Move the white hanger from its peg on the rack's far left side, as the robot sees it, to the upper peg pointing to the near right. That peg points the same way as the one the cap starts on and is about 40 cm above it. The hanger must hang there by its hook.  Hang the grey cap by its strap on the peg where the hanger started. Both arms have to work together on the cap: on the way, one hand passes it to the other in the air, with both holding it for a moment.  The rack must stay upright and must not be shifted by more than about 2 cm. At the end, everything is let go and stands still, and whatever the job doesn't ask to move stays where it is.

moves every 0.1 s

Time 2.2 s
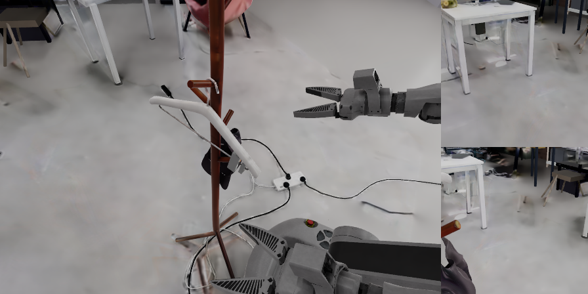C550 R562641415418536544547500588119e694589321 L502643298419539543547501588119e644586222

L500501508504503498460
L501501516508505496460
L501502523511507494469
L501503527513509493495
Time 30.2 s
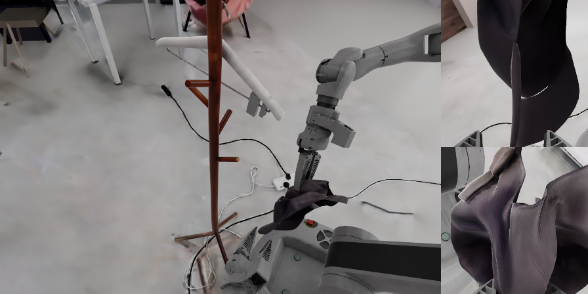C550 R560677357478579442426448457032e660606422 L531700332542538582573539444048e538612232

L508508516
L506506513
L505505511
L505505509
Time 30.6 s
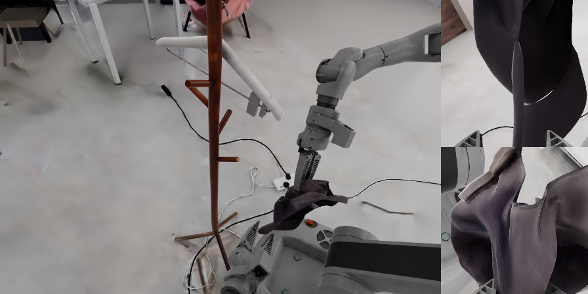C550 R560677357478579442426448457032e660606422 L533702336542538582573540444048e538614234

L504505507
L504504506
L504504505
L504504505
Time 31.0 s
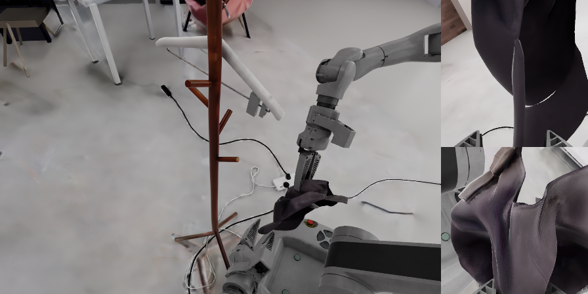C550 R560677357478579442426448457032e660606422 L534703339542538582573540444048e538615235

L504504505
L504503505
L503503503500501499460
L502502501500501499460
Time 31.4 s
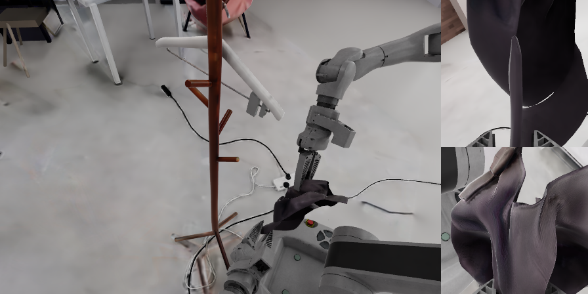C550 R560677357478579442426448457032e660606422 L535704340543538582573539444018e538616236

L500500501500500500472
L500499501500500500493
L500499501500500500495
L501499501
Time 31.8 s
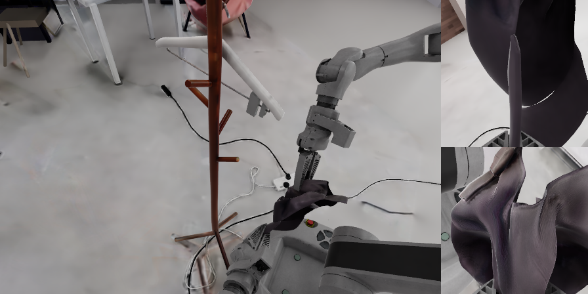C550 R560677357478579442426448457032e659606422 L535704340543538582573539444004e538616237

hold
hold
hold
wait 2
R500500500500500500529
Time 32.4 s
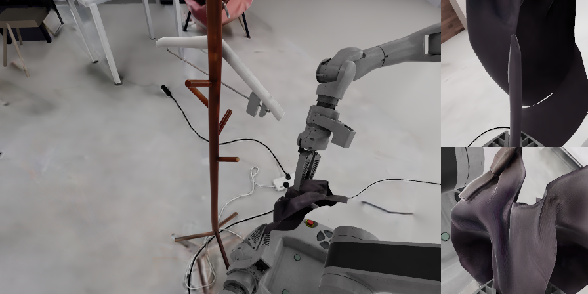C550 R560677357478579442426448457032e659606422 L535704340543538582573539444004e538616236

R500500500500500500529
R500500500500500500526
R500500500500500500505
hold
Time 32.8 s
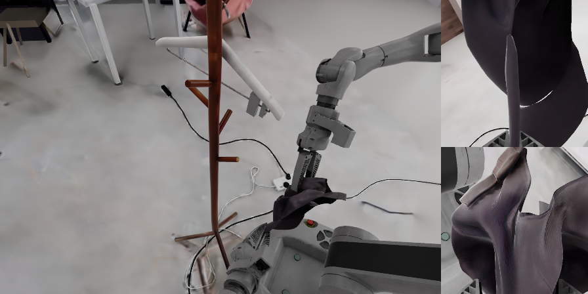C550 R560677357478579442426448457058e659606422 L536704340543538582573539444003e538616236

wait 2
R503490508
R505480515
R508474519 L494497500501496499497
R511473520e508481506 L489494500502493497497
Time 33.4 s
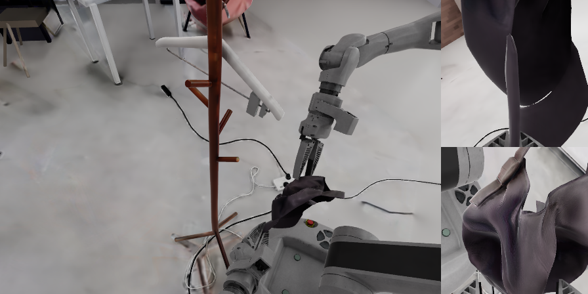C550 R560668364477579443426447457059e661598426 L534702340541536584575539447003e539616235

R511479516e508493500 L491496499501493497497
R514482514 L488497499501492497497
R511476517 L486494499503490496497
R513477518e507492500 L485493499503489495497
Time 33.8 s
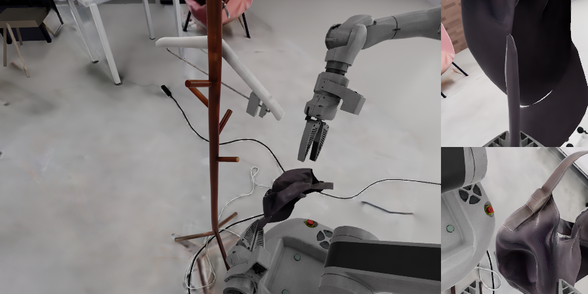C550 R564657371477579443426448457059e664593426 L528699341531530590583537459003e542616233

R513477518e506496498 L486494498502489495497
R511474519 L485493499503489495497
R510475519 L486493499503489495497
R510475519 L484493499503488494497
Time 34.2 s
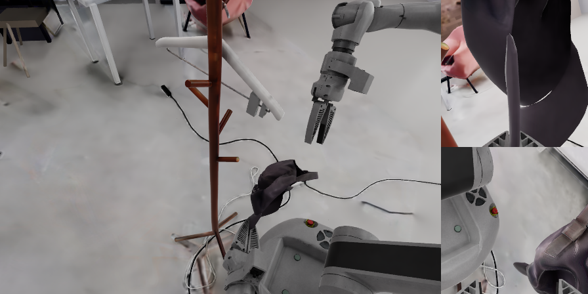C550 R568647379478579443426448457059e666591426 L521695341517524596591533475003e546616229

R509473520e503485504 L484492499503488494497
R508476518e503482505 L486494499502489495497
R511480516 L483492499503487494497
R510476519 L479489499504484493497
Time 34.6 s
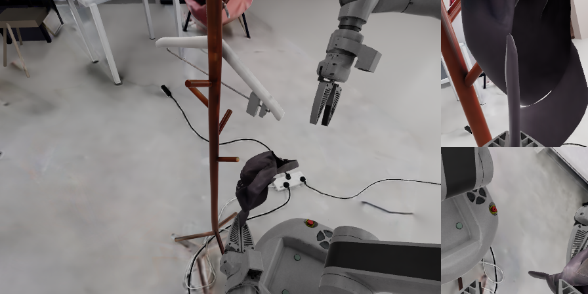C550 R570635388477579443427447457059e668585427 L512690341500518598596527495003e551616224

R507486511 L478489499505483492497
R508502500498499497500 L479490499505483492497e524503489
R503501499 L479489500505483492497
L481489501505483491497
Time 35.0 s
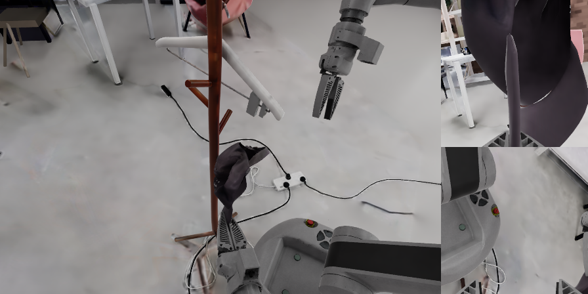C550 R572634389478579442426448457059e668581428 L501684341477511597596517521003e560616220

L480489501505484492497
Re501492501 L479489501505484492497
Re501491501 L480489502505483492497
R502503499 L481489504505482493497
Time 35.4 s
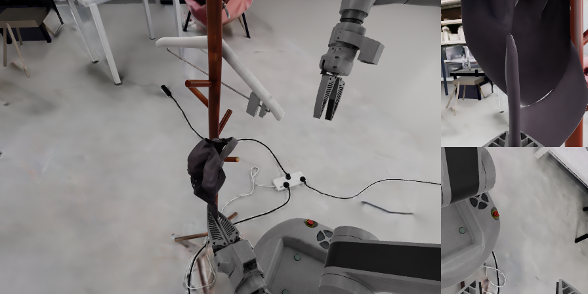C550 R572634389479578441426448458059e668579428 L490678341454507589589505546003e567617218

L484490506504482494497
R498499501 L487491509503482495497
L489491511502482495497
L491491513501482495497
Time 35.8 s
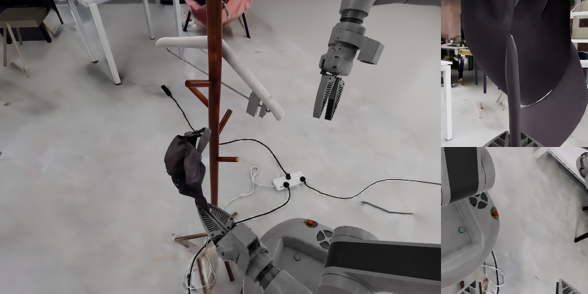C550 R572634389479578441426448458059e668579428 L483673344432508573573498568003e576622221

L493487517501482495497
L494483519501482495497e530521528
L496477521500482495497e529522535
Re501494500 L497475523500481494497
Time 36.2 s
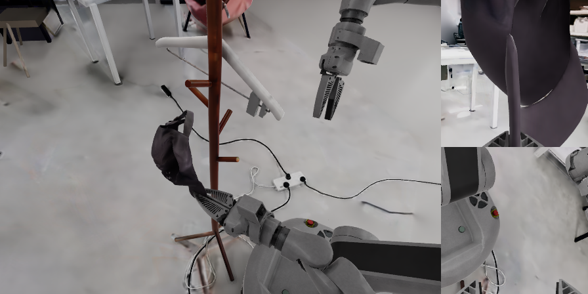C550 R572634389479578441426448457059e668579428 L481668349418512556555494583003e586628229

Re501493500 L497472523500484495497
R504504498 L496473519500488496497
L497478515500490497497
L498483512499493497497
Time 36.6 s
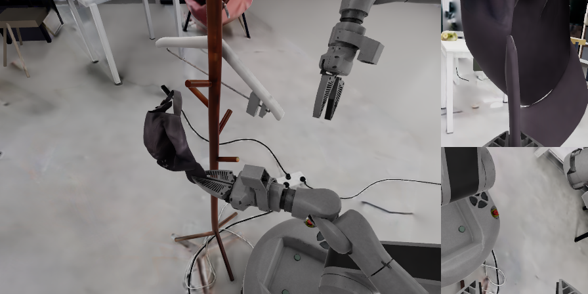C550 R572634389479578441426448457059e668577428 L481658357409519538537492593003e592634246

L498486511499495498497
L498487509500495499497
L499490508500496499497
L499493506499497499497
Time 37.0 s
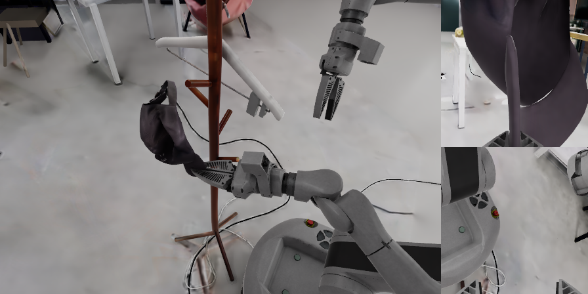C550 R572634389479578441426448457059e668577428 L480654359408521531530491595003e593636253

L499494505
L500493505500498500497e509501515
L500493505500498500497e511500517
L501498505500498498497
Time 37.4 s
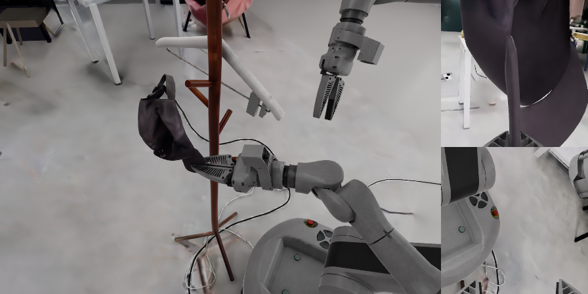C550 R572634389479578441426448457059e668577428 L480652361407522529527491596003e595636258

Re500494500 L500498504499498498497
Re500494500 L500498503
R504504498 L500498503
L500498502
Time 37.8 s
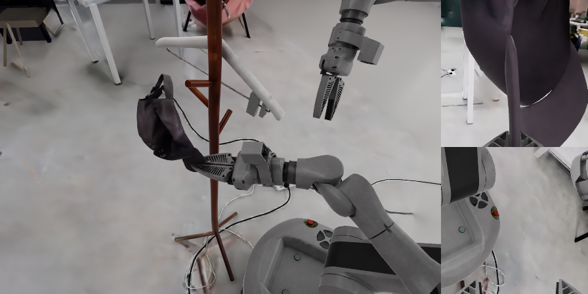C550 R572634389479578441426448457059e668576428 L480651361407524527526491596003e596636261

L500499501
hold
hold
hold
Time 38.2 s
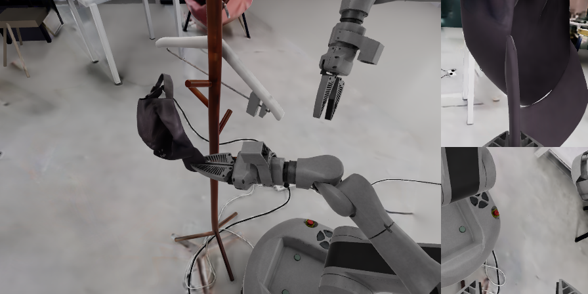C550 R572634389479578441426448457059e668576429 L480651361407523527526491596003e596636261

hold
hold
hold
L506503506500502503497
L513507511499503506497
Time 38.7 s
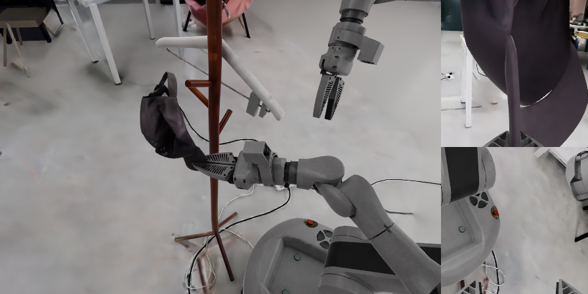C550 R572634389479578441426448457059e668576429 L481651362406522528527492596003e596636261

L515512514499502504497
L514514515
L513512517e509499516
L513511518e510498518
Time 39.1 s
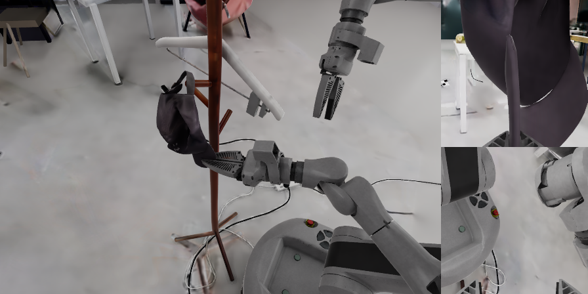C550 R572634389479578441426448457059e668576429 L488657370406519529529495596003e596636264

L515514518500500500497
L513512516
L507507510
L506505508
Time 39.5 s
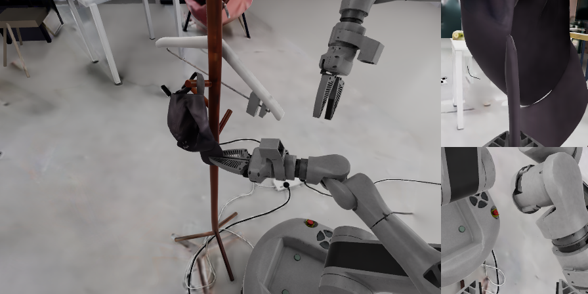C550 R572634389479578441426448457059e668576429 L493662375406519530529495596003e597636269

L506505508
L505505507
L503503505
L502501503e504499506
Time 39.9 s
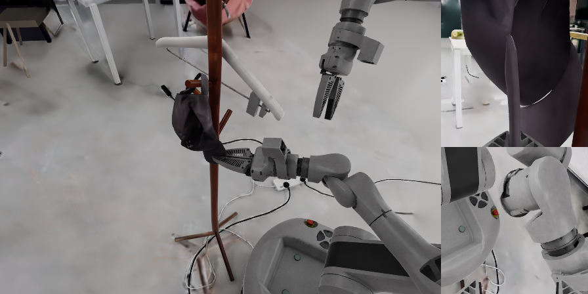C550 R572634389479578441426448457059e668576429 L495664378406519530529495596003e597636271

L502501503e505498506
L503505502
L503505502
L502504502
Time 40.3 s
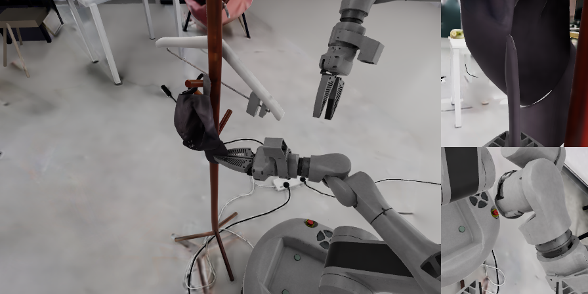C550 R572634389479578441426448457059e668576429 L496665379406519530529495595003e598636272

L501503502
hold
hold
hold
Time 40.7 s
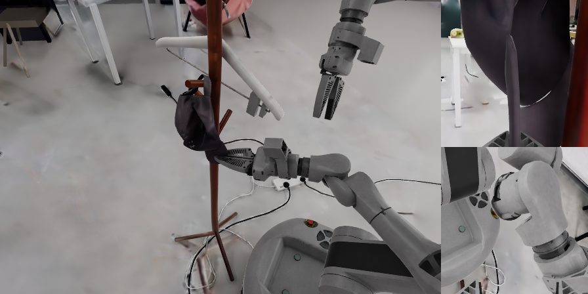C550 R572634389479578441426448457059e668576429 L496666380406519530529495596003e597636273

hold
hold
hold
hold
L500500500500500501540
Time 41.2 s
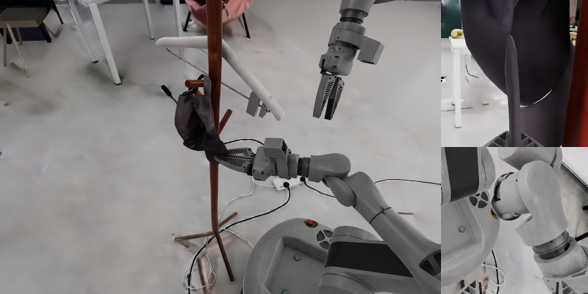C550 R572634389479578441426448457059e668576429 L496666380406518529529495596009e597636273

L500500500500500501540
L500501500500500500531
L500501500500500500509
hold
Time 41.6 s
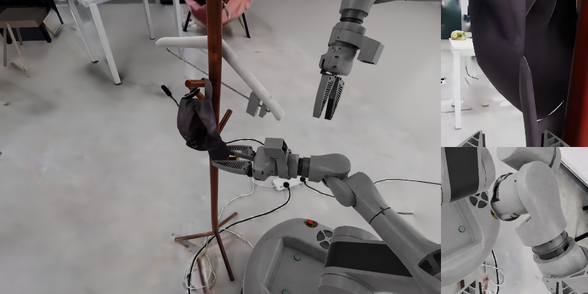C550 R572634389479578441426448457059e668576429 L496666380406518529529495596044e597636273

hold
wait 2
L510500496
L521500493
L531500490
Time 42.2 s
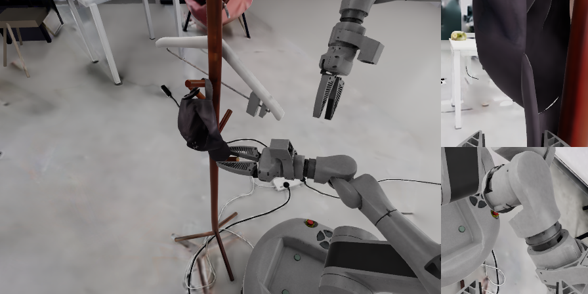C550 R572634389479578441426448457059e668576429 L501666378406518530529495596044e600635271

L534501488
L523502491e521495493
Re500500500 L510501496e508498497
L514501496500502499500
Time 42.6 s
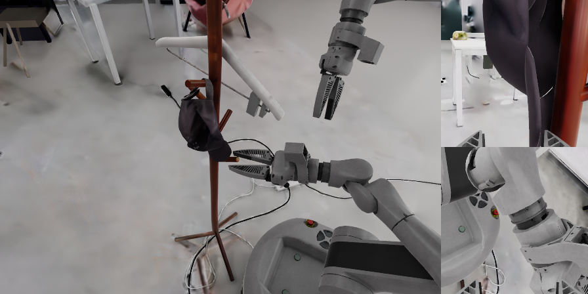C550 R572634389479578441426448457059e668576429 L509666376406518530529495595044e606634268

L520500494500504500500
L521503493499504499500
L518501495499504500500
L511501497
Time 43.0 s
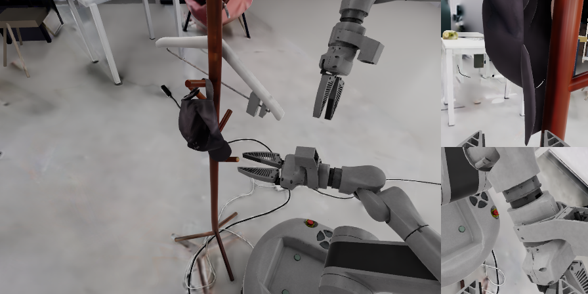C550 R572634389479578441426448457059e668576429 L516666374408518534534495594044e608633262

L509501497500503500500
L509499498501504500500
L509500498500503499500
L508501498500503499500
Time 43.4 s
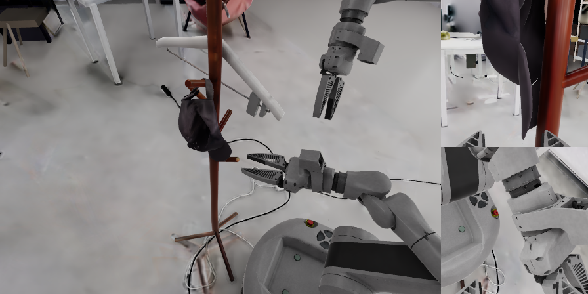C550 R572634389479578441426448457059e668576429 L519665373409518538538495592044e609632258

L507502499
L507502498500502500500e508496493
L507500499500503500500e511495494
L506500498
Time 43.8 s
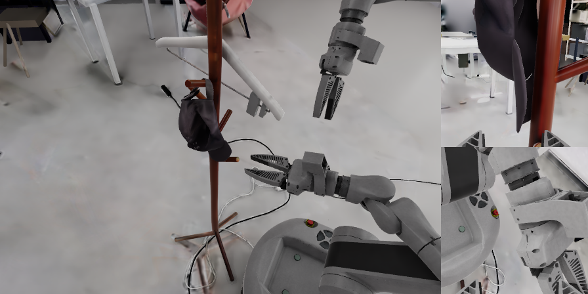C550 R572634389479578441426448457059e668576429 L522666372411518541541495591044e611631255

L504499498
hold
hold
hold
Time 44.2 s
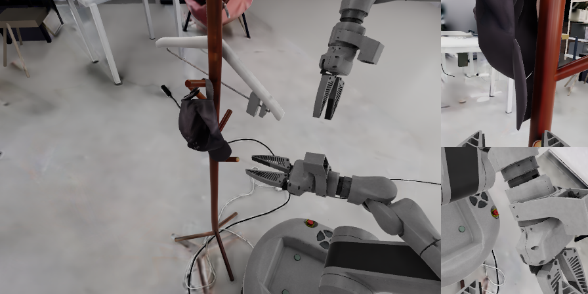C550 R572634389479578441426448457059e668576429 L522666372411518541541495591044e612631255

hold
hold
hold
hold
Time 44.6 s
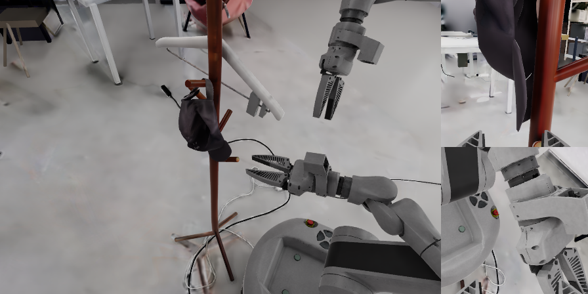C550 R572634389479578441426448457059e668576429 L522666372411518542541495591044e612631255

hold
hold
hold
hold
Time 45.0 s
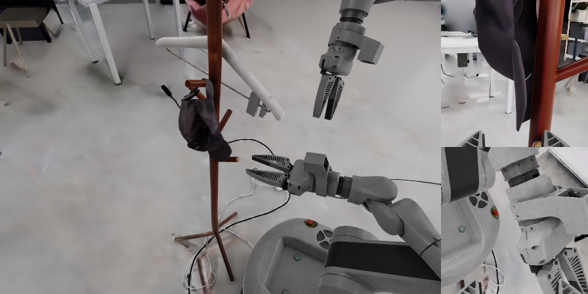C550 R572634389479578441426448457059e668576429 L522666372411518542541495591044e612631255

hold
hold
hold
hold
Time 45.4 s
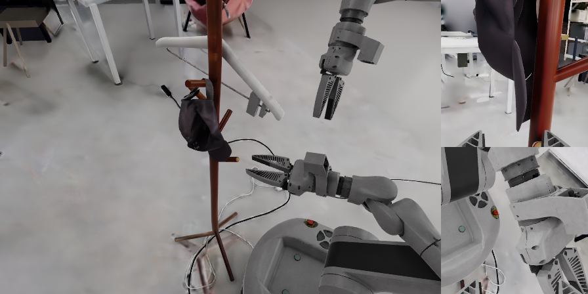C550 R572634389479578441426448457059e668576429 L522666372411518542541495591044e612631255

done
